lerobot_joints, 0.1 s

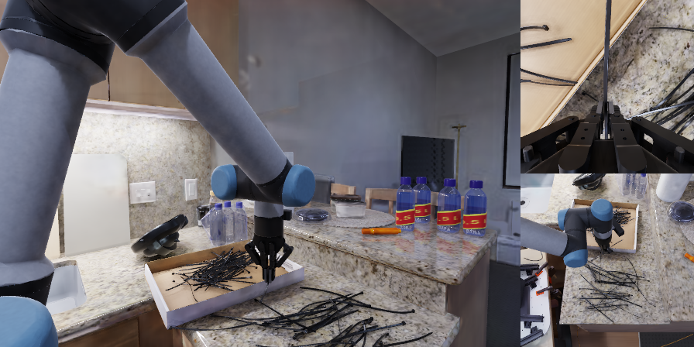R joints -178 -74 116 -131 -90 -27, 496 155 81, -2 0 -100, 48 -88 -1, 4. Camera 43 -302 384, 68 73 -7, 73 -68 -2
{"j1.pos": -177.7, "j2.pos": -74.5, "j3.pos": 116.4, "j4.pos": -131.1, "j5.pos": -89.9, "j6.pos": -26.6, "grip.pos": 5}

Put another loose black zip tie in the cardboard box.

{"j1.pos": -177.7, "j2.pos": -75.6, "j3.pos": 115.8, "j4.pos": -130.0, "j5.pos": -89.9, "j6.pos": -26.6, "grip.pos": 1}
